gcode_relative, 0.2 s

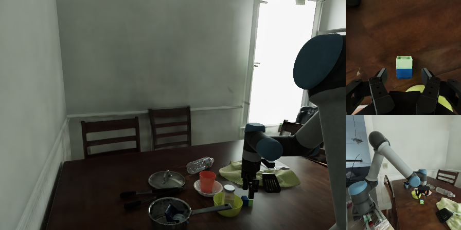R 461 -313 64, 0 0 -100, -65 76 0, 60. Camera 196 566 593, 60 -77 -22, -78 -62 2

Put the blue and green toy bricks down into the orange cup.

G91 G1 X0.1 Y-0.1 Z-3.9 A0.0 B0.0 C0.0 S53.9
